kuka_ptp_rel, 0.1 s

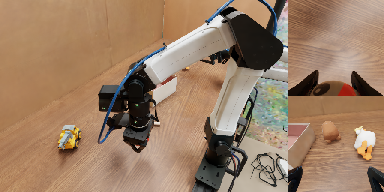R joints -2 3 10 -31 -4 5, 218 -245 157, 92 4 -39, 1 -100 -8, 93. L joints 28 87 54 -56 2 12, 218 359 79, 2 -4 -100, 28 -96 4, 47. Camera -2 675 541, 44 -68 -58, -84 -54 0

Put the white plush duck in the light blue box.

R: PTP_REL {A1 -1.43, A2 2.14, A3 0.63, A4 0.62, A5 -1.46, A6 -0.64}
L: PTP_REL {A1 -6.09, A2 1.07, A3 2.05, A4 -2.07, A5 0.43, A6 -4.37}
L: GRIP(28.1)
